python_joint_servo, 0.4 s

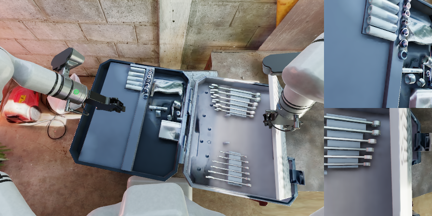R joints 88 36 -142 -84 -71 -116 229, 281 -350 197, -6 -37 -93, -14 -92 38, 32. L joints -54 -62 95 77 70 100 -218, 342 138 142, 0 -55 -84, -1 -84 55, 17. Camera 152 0 705, 33 -1 -94, 1 -100 1
right.servo_j([1.542, 0.625, -2.479, -1.474, -1.238, -2.022, 4.004])
right.gripper.move(0.032)
left.servo_j([-0.945, -1.075, 1.653, 1.347, 1.215, 1.739, -3.810])
left.gripper.move(0.017)

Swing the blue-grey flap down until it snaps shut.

right.servo_j([1.658, 0.891, -2.658, -1.411, -1.242, -1.987, 4.167])
